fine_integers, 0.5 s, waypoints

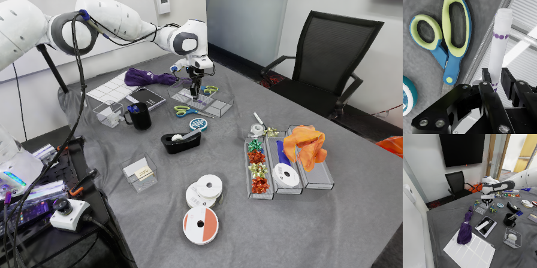R 739 51 36, -16 -9 -98, 73 66 -18, 21. Camera 268 -724 632, 39 62 -68, 82 -57 -6
73890,5076,3631,-12363,-27582,2193,2075

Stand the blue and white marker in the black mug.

73869,4923,3723,-12356,-27607,2220,0
